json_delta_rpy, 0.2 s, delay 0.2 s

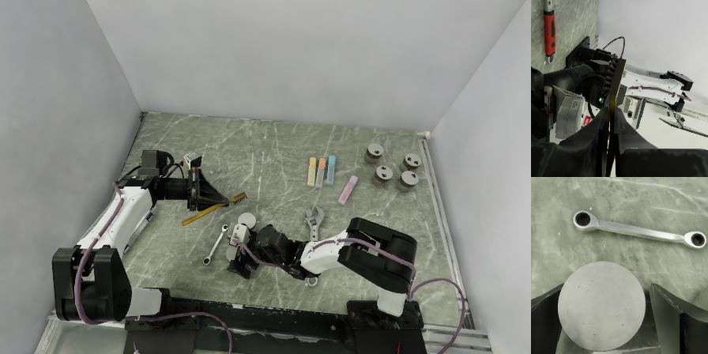R 164 118 24, 19 88 -43, 97 -22 -2, 76. L 246 132 223, 12 -96 -25, 19 -22 96, 6. Camera -109 26 901, 53 0 -85, -1 -100 0

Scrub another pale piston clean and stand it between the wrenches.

{"right": {"position": {"x": -5.1, "y": -18.6, "z": 17.2}, "rotation": {"roll": -2.4, "pitch": 1.4, "yaw": -0.5}, "grip": 0.86}, "left": {"rotation": {"roll": 0.0, "pitch": 0.1, "yaw": 0.1}, "grip": 0.00}}
